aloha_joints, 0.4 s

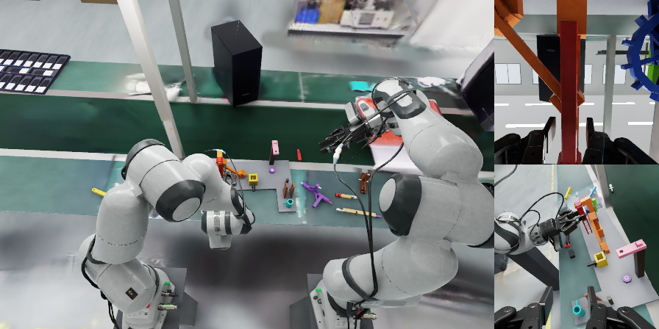R joints -4 1 -11 -121 44 93 -104, 476 -278 355, -13 77 -63, 93 -12 -34, 43. L joints -39 28 -10 -150 127 86 5, 481 123 169, 100 10 2, -10 100 2, 39. Camera -132 6 1185, 53 0 -85, 4 -100 2
[-0.683, 0.494, -0.182, -2.615, 2.215, 1.496, 0.094, 0.43, -0.066, 0.015, -0.196, -2.117, 0.776, 1.623, -1.812, 0.48]

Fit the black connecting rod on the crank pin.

[-0.692, 0.490, -0.193, -2.628, 2.198, 1.487, 0.091, 0.44, -0.056, 0.040, -0.189, -2.078, 0.739, 1.638, -1.710, 0.42]
